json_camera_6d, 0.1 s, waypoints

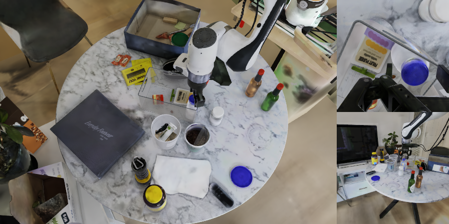R 106 -57 1039, 1 45 89, 20 87 -44, 67. Camera 1049, 0 -45 -89
{"arm": {"position": [0.106, -0.057, 1.039], "rotation": [0.979, -0.187, 0.081, 0.204, 0.873, -0.444], "gripper": 0.067}}

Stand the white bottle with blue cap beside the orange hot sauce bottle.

{"arm": {"position": [0.102, -0.052, 1.042], "rotation": [0.979, -0.185, 0.091, 0.206, 0.874, -0.440], "gripper": 0.027}}
